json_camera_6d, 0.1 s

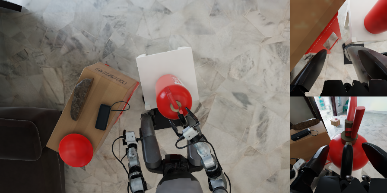R 147 83 984, -54 -81 23, 80 -58 -16, 78. L -72 196 1307, -6 -68 73, 99 -13 -4, 78. Camera 1757, -3 22 -97
{"right": {"position": [0.147, 0.083, 0.984], "rotation": [-0.262, -0.096, -0.960, 0.797, -0.583, -0.159], "gripper": 0.078}, "left": {"position": [-0.072, 0.196, 1.307], "rotation": [-0.125, -0.717, -0.686, 0.991, -0.130, -0.045], "gripper": 0.078}}

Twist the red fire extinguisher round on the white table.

{"right": {"position": [0.148, 0.083, 0.989], "rotation": [-0.263, -0.105, -0.959, 0.797, -0.584, -0.155], "gripper": 0.058}, "left": {"position": [-0.072, 0.196, 1.307], "rotation": [-0.125, -0.717, -0.686, 0.991, -0.130, -0.045], "gripper": 0.078}}
